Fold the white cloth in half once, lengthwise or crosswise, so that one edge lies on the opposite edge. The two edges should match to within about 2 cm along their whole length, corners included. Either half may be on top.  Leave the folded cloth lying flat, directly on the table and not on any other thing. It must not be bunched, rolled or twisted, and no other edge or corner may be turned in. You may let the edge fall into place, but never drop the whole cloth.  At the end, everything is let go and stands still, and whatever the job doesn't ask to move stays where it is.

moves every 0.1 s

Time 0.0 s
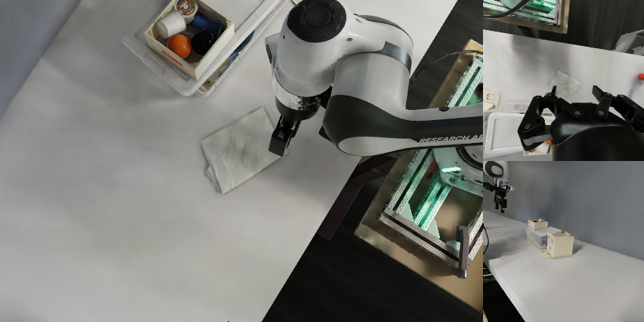C583 R520744295498598479456480412088e638660292

R496511493506494501494
R491521487511488501494
R487531481516483502490
R485537478518480502495
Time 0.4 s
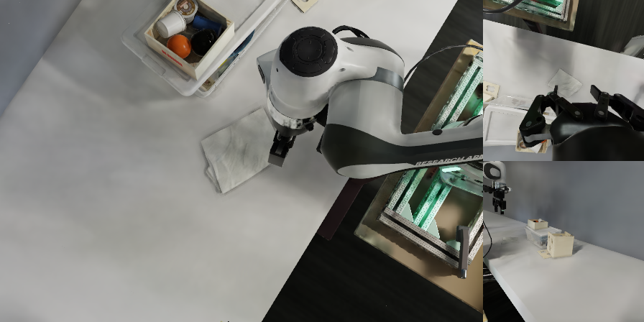C583 R518749291500599489466489406078e635660292

R484539479519479503490
R484539481519479503494
R483538483519480503490
R483538483518481503495
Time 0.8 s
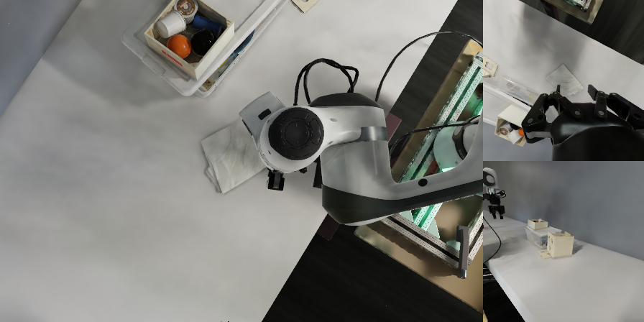C583 R514760285498600508488508401068e629660291

R483538483518481503489
R483539483518481503494
R483540484518481504489
R483540485518480504494
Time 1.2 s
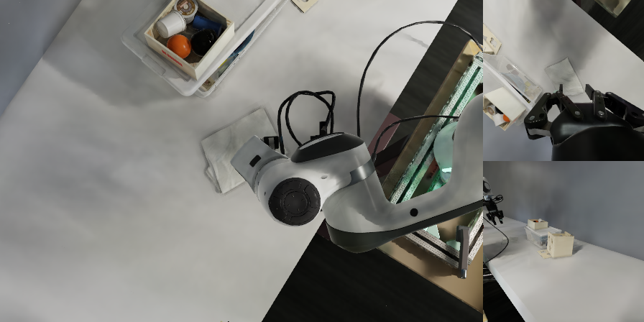C583 R509772281491596527508528404056e621661292

R483541487517480503489
R483542488517481503494
R487530491511487502495
R487529492509488502494
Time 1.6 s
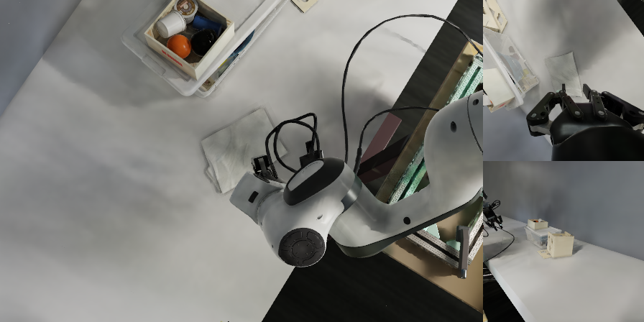C583 R506783279484590541525544414047e610663293

R487525495509488503494
R486523496510488503500
R490517494506492502500
R492515495505494502495
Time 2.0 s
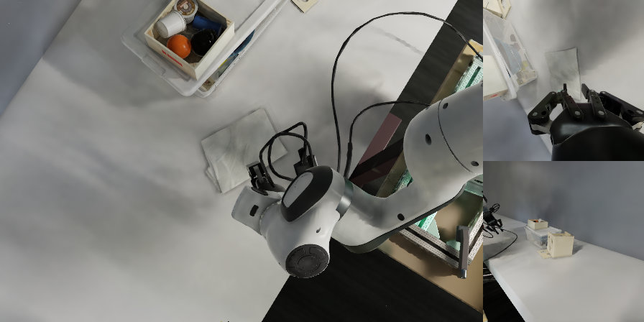C583 R504790279478586547534552421041e604665295

R491511498505494502495
R491510499505494503500
R492509500505495502500
R493509500505496502500
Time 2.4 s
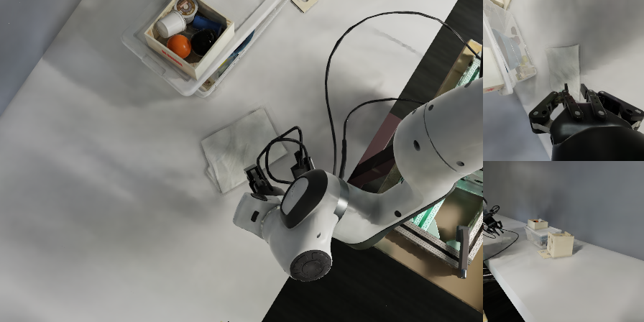C583 R503793279473583549538556426036e600666295

R494508501505496502500
R494508501505497502500
R495506502505497502500
R496503502504499502500
